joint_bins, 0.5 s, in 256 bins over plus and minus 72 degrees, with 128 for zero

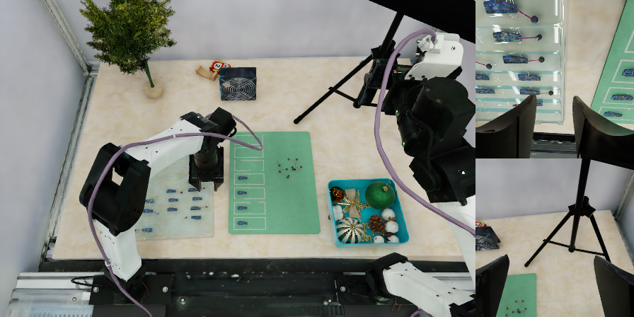R joints 21 56 78 -28 24 4, 315 -265 424, 99 -7 -11, -8 -100 -4, 86. L joints -34 107 77 -57 -5 -36, 265 121 57, 8 5 -100, 3 -100 -5, 40. Camera -155 16 959, 49 2 -87, 0 -100 -2

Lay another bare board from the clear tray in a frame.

128 128 128 128 128 128 255 139 110 107 133 129 138 116
